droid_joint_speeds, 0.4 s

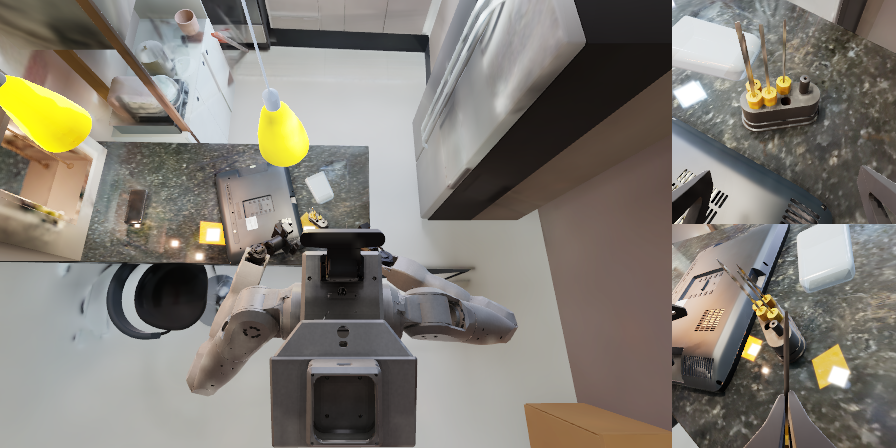R joints 11 -53 45 132 -61 -9 -22, 327 -33 120, 63 63 -45, 45 -77 -45, 2. L joints -39 32 3 -129 10 25 34, 341 181 109, 57 -63 -53, -74 -68 1, 89. Camera -20 15 1389, 30 0 -95, 0 -100 0

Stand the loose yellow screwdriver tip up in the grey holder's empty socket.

[-0.14, 0.05, 0.17, -0.12, 0.60, 0.24, 0.36, 1.00, 0.00, 0.00, 0.00, 0.00, 0.00, 0.00, 0.00, 0.01]
